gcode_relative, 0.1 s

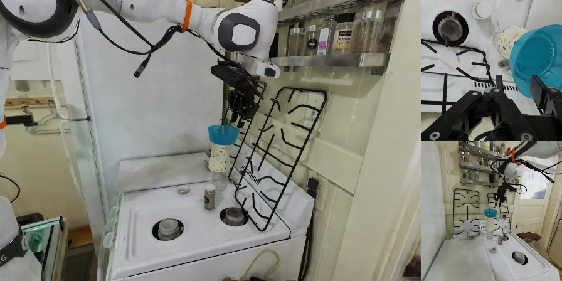R 668 40 323, -1 24 -97, -3 97 24, 36. Camera 256 -550 508, 44 83 -34, 89 -46 2

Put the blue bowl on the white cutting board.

G91 G1 X-1.1 Y2.6 Z-7.3 A0.0 B0.0 C0.0 S36.1
